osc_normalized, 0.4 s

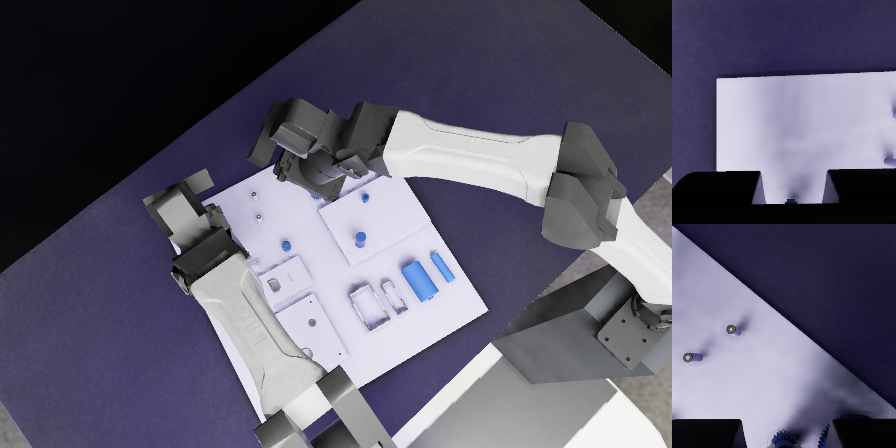R 492 -1 31, 40 20 -89, 45 -89 0, 12. L 505 188 27, 43 -11 -90, -25 -97 0, 7. Camera 236 198 880, 22 -20 -95, -68 -73 0

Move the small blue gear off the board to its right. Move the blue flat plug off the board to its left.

[-0.015, -0.010, 0.239, -0.005, 0.014, 0.003, 1.00, -0.011, 0.055, 0.206, 0.005, 0.011, 0.034, 1.00]
